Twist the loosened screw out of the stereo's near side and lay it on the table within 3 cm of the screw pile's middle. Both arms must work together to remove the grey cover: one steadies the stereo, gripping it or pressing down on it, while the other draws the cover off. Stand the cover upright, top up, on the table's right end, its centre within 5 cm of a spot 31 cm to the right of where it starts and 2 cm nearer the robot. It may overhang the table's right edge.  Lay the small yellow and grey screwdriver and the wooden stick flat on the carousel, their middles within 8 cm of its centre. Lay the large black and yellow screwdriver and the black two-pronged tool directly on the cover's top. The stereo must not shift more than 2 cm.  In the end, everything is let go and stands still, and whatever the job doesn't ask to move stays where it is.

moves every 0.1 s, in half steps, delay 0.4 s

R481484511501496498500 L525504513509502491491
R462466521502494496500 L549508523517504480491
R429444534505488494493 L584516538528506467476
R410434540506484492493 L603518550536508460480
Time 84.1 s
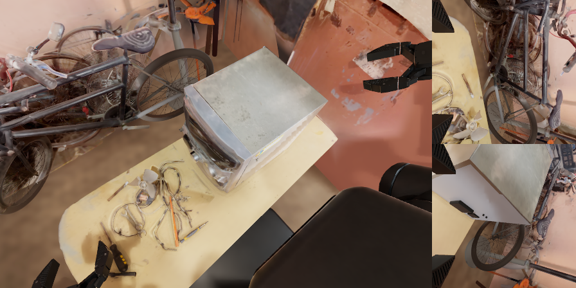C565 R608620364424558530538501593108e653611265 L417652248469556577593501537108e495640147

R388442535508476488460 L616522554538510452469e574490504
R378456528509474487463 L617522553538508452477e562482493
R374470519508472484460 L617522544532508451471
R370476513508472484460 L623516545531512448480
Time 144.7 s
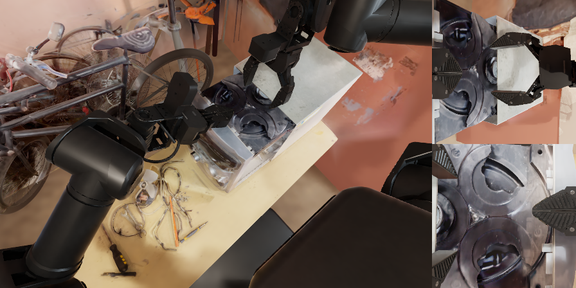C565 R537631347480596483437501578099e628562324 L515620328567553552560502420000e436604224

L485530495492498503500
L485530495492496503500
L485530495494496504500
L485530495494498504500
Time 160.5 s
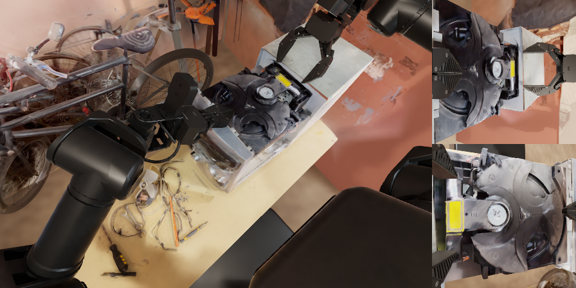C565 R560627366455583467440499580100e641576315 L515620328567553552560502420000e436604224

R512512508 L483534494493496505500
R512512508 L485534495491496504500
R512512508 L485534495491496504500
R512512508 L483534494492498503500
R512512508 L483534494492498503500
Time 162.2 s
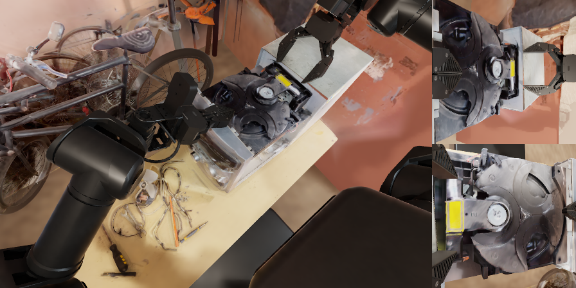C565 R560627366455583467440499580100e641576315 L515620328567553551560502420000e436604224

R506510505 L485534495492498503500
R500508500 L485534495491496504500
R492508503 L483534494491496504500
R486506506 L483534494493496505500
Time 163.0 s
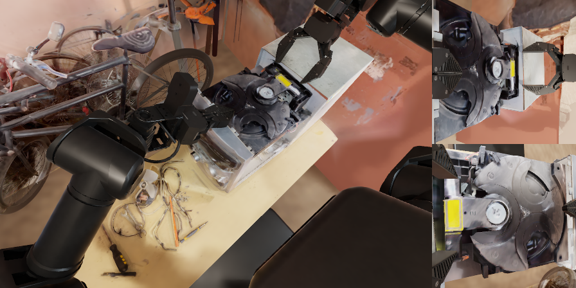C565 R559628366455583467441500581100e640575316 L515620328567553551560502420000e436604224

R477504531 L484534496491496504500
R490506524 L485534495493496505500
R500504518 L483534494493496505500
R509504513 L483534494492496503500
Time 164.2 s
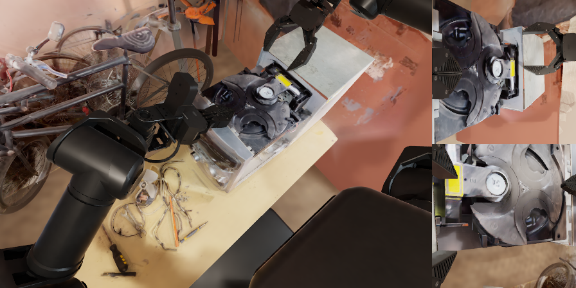C565 R551627378454583467440499580100e627566325 L515620328567553551560502420000e436604224

R509504505 L485534495491498504500
R504504502 L483534494491498504500
L482534495492496503500
R499504497 L482534495492496503500
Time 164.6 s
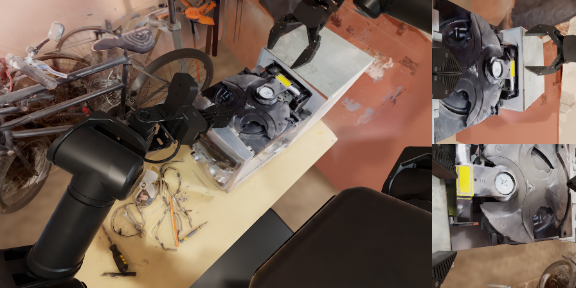C565 R555627380454583468442500581100e627566325 L515620328567553552560502420000e436604224

R499504497 L483534494492496503500
R499504497 L483534494494496504500
R499504497 L483534494493496505500
L485534495491496504500
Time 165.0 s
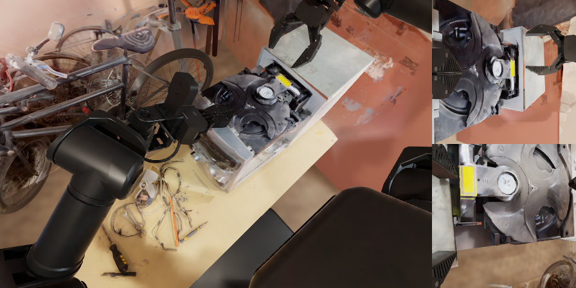C565 R555628381455583468442500581100e627566325 L515620328567553551560502420000e436604224

L485534495491498504500
L483534494491498504500
L482534495492496503500
L482534495492496503500
L483534494492496503500
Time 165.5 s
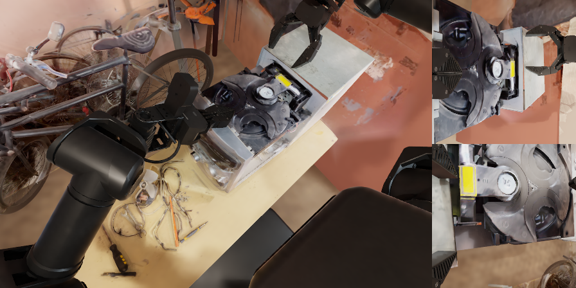C565 R555628381455583468442500581101e627566325 L515620328567553552560502420000e436604224

R501480503500504500493 L485534495494496504500
R503458508499506497493 L485534495493496505500
R505446552502532496460 L483534494491498504500
R509450592505556494460 L483534494491498504500
R510462608505562494460 L482534495492496503500
R508472612504562493460 L482534495492496503500
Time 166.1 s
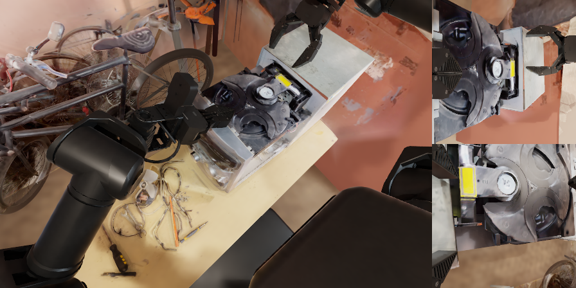C565 R556626381455583467443502582098e627565325 L515620328567553552560502420000e436604224

R505492615502564492460 L485534495494496504500
R501510617503564490460 L483534494494496504500
R502526598502552492468 L483534494491496504500
R501518547502524496482 L485534495491496504500
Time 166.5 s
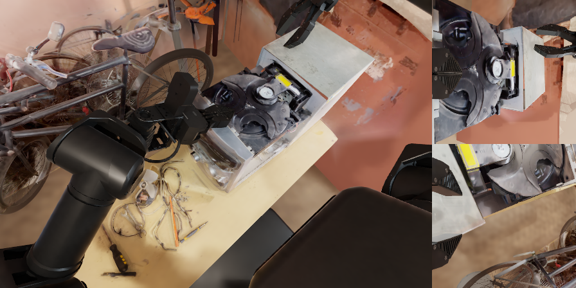C565 R559619399451586487479502598052e624561326 L515620328567553551560502420000e436604224

R502508510 L484534496491498504500
R497496501 L483534494492498503500
R497496501 L482534495494496504500
R497496501 L482534495493496505500
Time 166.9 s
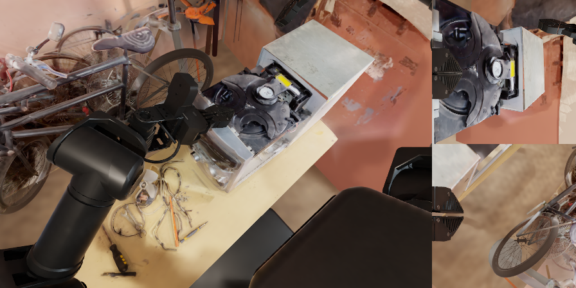C565 R559621420455589508519501598003e612557331 L515620328567553552560502420000e436604224

R499496502 L483534494491496504500
R499496502 L483534494491496504500
L482534495493496505500
L483534494493496505500
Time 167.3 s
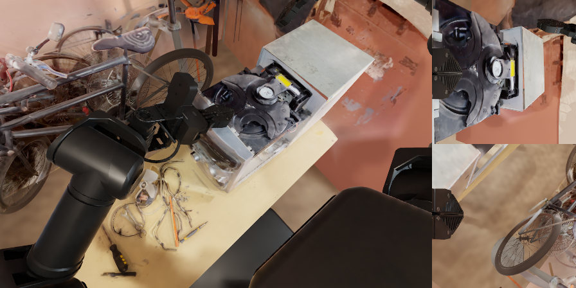C565 R559622420455589508520501598000e611558331 L515620328567553551560502420000e436604224

L483534494491496504500
L483534494492496503500
L482534495492496503500
Re487472498 L483534494491498504500
Re473446495 L483534494491498504500
R513498505503502495500e461436494 L482534495491496504500
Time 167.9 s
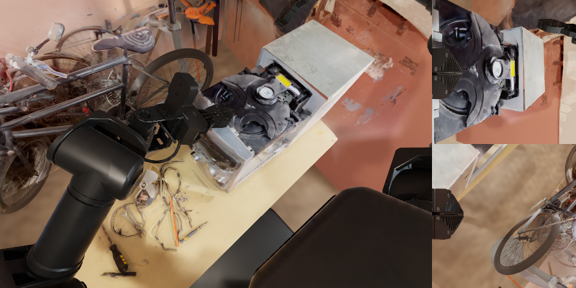C565 R559622420455589509520501598000e611557331 L515620328567553552560502420000e436604224

R515494510503502495500e453440492 L482534495492496503500
R502472519510500498500e437436491 L483534494494496504500
R503464524513500497500e431440490 L483534494494496504500
R510464525513502497500e427452490 L483534494491496504500
R513462527513502497500e421464491 L484534496491496504500
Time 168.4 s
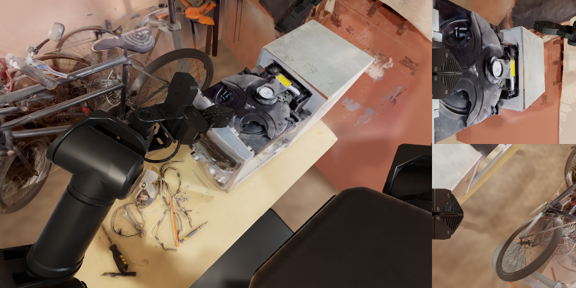C565 R559626418454589504520505598000e606550331 L515620328567553551560502420000e436604224

R515464528513502496500 L484534496491498504500
R503466524512498495500 L483534494491498504500
R487458525513496502500 L482534495494496504500
R486456524514496503500 L482534495494496504500
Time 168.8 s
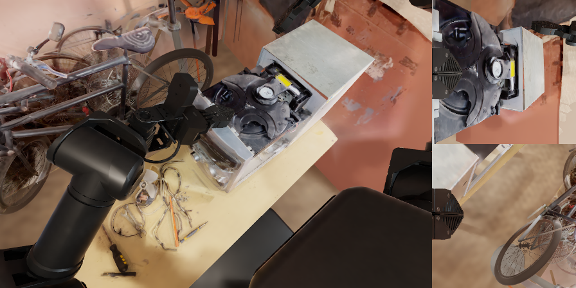C565 R558626417453588504520506598000e595543330 L515620328567553552560502420000e436604224

R491468518511498501500 L483534494491496504500
R495482509 L483534494491496504500
R497490505 L482534495493496505500
R498494504 L482534495493496505500
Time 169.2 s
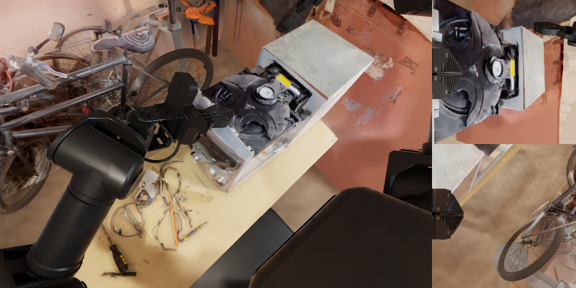C565 R560625419455589506521504598000e591542330 L515620328567553551559502420000e436604224

R499496502 L483534494491496504500
L483534494492496503500
L482534495492496503500
L482534495493496505500
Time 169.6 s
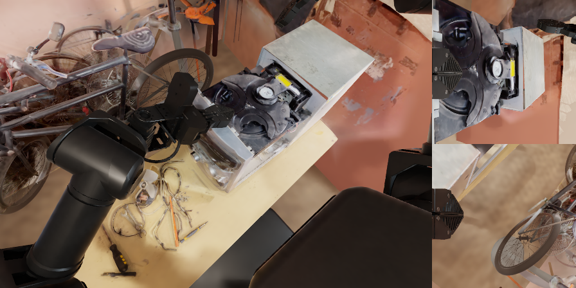C565 R559622420455589508520501598000e590540329 L515620328567553551560502420000e436604224

L483534494493496505500
L483534494491496504500
L483534494492498503500
L482534495492498503500
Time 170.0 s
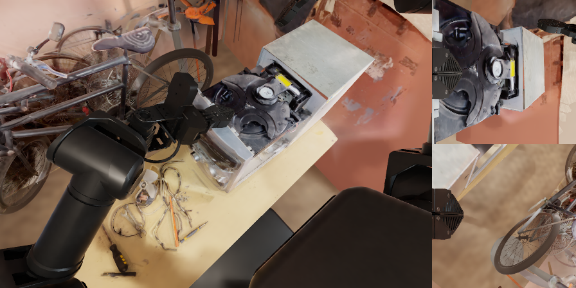C565 R559622420455589509520500598000e589540329 L515620328567553551560502420000e436604224

L484534496491496504500
L482534495493496505500
L482534495493496505500
L484534496493496505500
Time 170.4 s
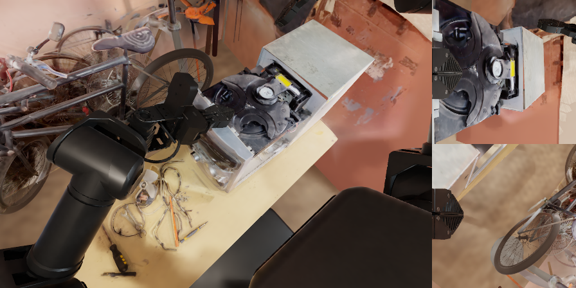C565 R559622420455589509520500598000e589540329 L515620328567553551560502420000e436604224

L482534495492496503500
R512504515500514500500 L483534494492496503500
R524508528500528500500 L485534495493496505500
R541512543498544499500 L482534495493496505500
R550516557499556497500 L482534495492496503500
R546522550499550497500 L483534494492496503500
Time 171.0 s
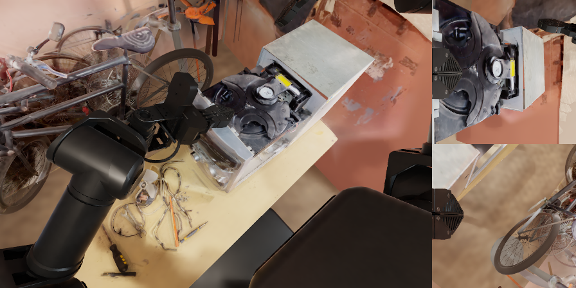C565 R560622421455589510522500598000e589540329 L515620328567553551560502420000e436604224

R537526541499542497500 L483534494491496504500
R527536523501524498500 L482534495491496504500
R516546504500508500500 L482534495493498505500
R510548494 L483534494493498505500
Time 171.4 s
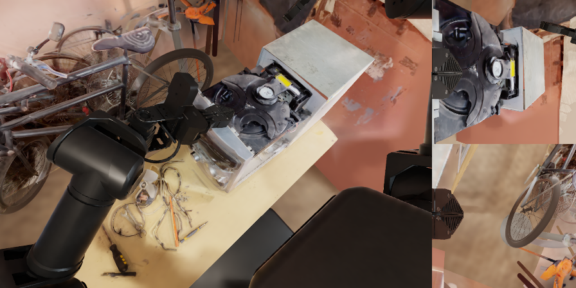C565 R568624430461589524553501585000e588543331 L515620328567553551560502420000e436604224

R506546492 L482534495492496503500
R503528495 L482534495492496503500
R504512497 L482534495492496503500
R502502501 L482534495492496503500
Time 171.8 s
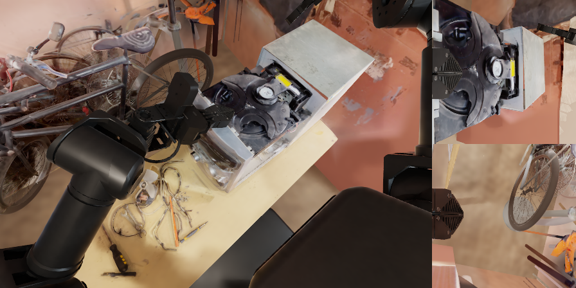C565 R572631434466589530565500576000e587547332 L515620328567553551560502420000e436604224

L482534495492496503500
R503504499 L482534495492496503500
R503504499 L482534495491496504500
L482534495491496504500
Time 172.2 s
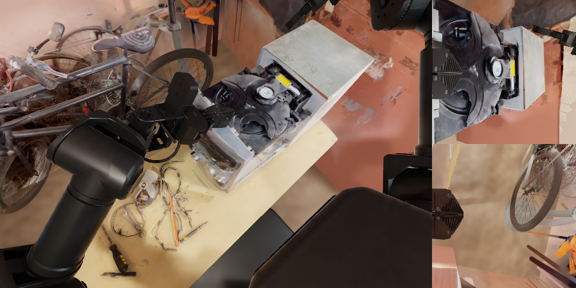C565 R572635434466589529565500576000e588549333 L515620328567553551560502420000e436604224

L483534494494496504500
L483534494494496504500
L482534495491496504500
L482534495491496504500
L482534495491496504500
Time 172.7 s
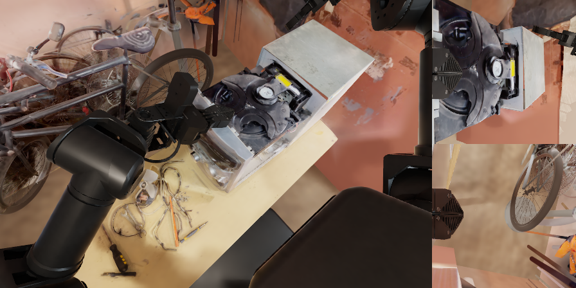C565 R573635434466589529566500576000e588549333 L515620328567553551560502420000e436604224

L482534495492496503500
L483534494492496503500
R502500496 L483534494491496504500
R505500494 L482534495491496504500
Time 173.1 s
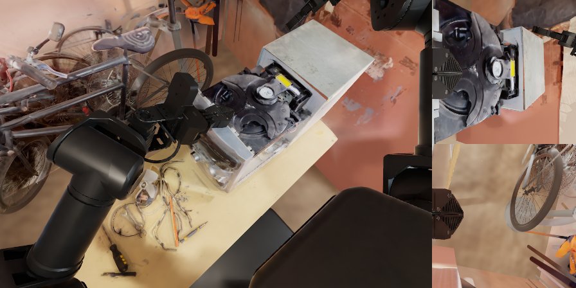C565 R573635434466589529566500576000e588549333 L515620328567553551560502420000e436604224

R507498495 L482534495493498505500
R507498495 L483534494493498505500
R507498495 L482534495492496503500
R507500495 L482534495492496503500
R508500493 L482534495492496503500
R511500492 L482534495492496503500
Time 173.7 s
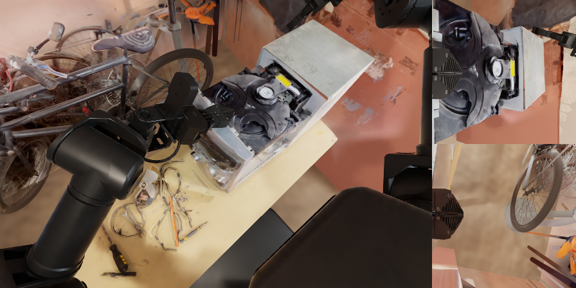C565 R573635433465589529566501575000e589548332 L515620328567553551560502420000e436604224

R511502492 L482534495492496503500
R513504491 L482534495491496504500
R514506489 L482534495491496504500
R515506488 L483534494492496503500
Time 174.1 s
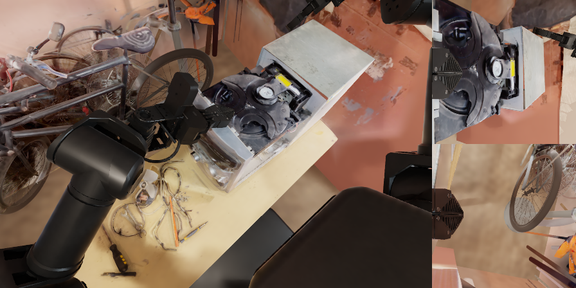C565 R574634432465589530565501576000e590546332 L515620328567553551560502420000e436604224

R514508489 L483534494494496504500
R515508488 L482534495493496505500
R515508488 L482534495491496504500
R516508486 L482534495491496504500
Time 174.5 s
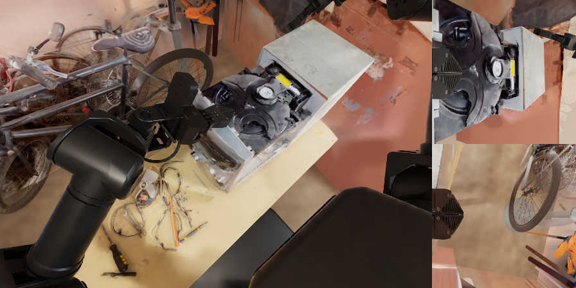C565 R574633431464588530565500576000e590544331 L515620328567553551560502420000e436604224

R515508488 L483534494491496504500
R515508488 L483534494492496503500
R515508488 L482534495492496503500
R516508486 L482534495491498504500
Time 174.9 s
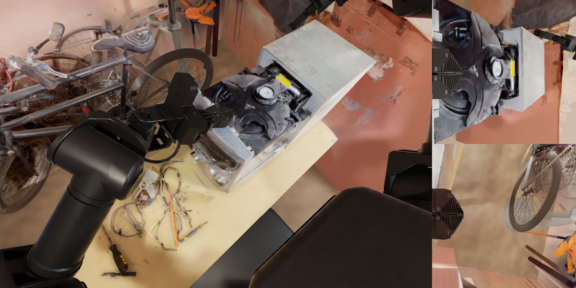C565 R575633430464588530565500576000e591542330 L515620328567553551560502420000e436604224

R515508488 L483534494493498505500
R513510488 L482534495493496505500
R511510492 L482534495494496504500
R511512492 L482534495492496503500
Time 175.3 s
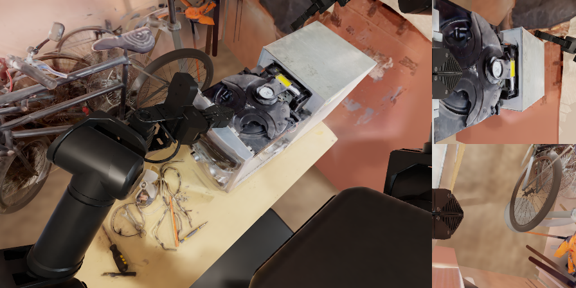C565 R576632429464588530565500576000e592541330 L515620328567553551560502420000e436604224

R511512492 L482534495492496503500
R511512492 L482534495491496504500
R511512492 L482534495491496504500
R511512492 L482534495493496505500
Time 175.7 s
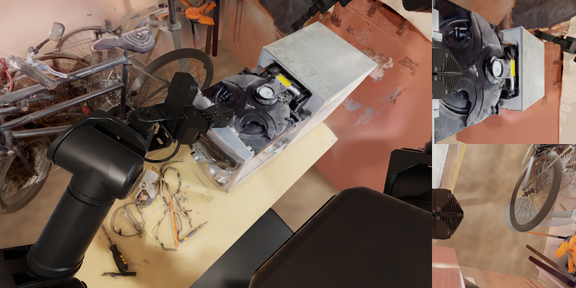C565 R576632429464588531565500576000e592540329 L515620328567553551559502420000e436604224

R511512492 L482534495494496504500
R503494499 L482534495494496504500
R494478508 L482534495491496504500
R485444495499498497514 L482534495491496504500
R477414479501496498506 L482534495491496504500
R473418448502472505525 L482534495491496504500
R472440423503450513521 L482534495493496505500
R481470410501442516540 L482534495494496504500
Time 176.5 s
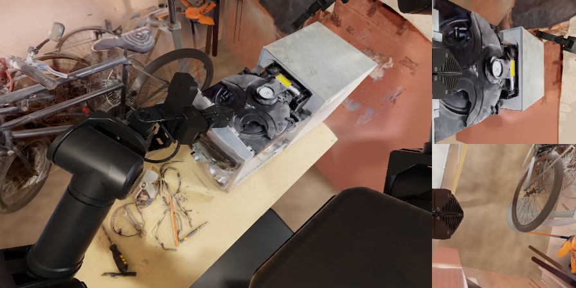C565 R576629429465589529566501575001e592539329 L515620328567553551560502420000e436604224

R484482413500438518535 L482534495492496503500
R482492412500438518540 L482534495491496504500
R482496412501438516535 L482534495491496504500
R475502404501438516540 L482534495493496505500
